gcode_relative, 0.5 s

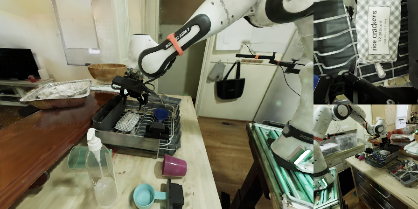R 739 118 148, 18 1 -98, 98 11 18, 85. Camera 385 610 458, 36 -82 -44, -91 -41 3

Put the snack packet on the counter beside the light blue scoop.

G91 G1 X4.9 Y-4.2 Z-39.3 A-0.1 B0.3 C-0.5 S85.1
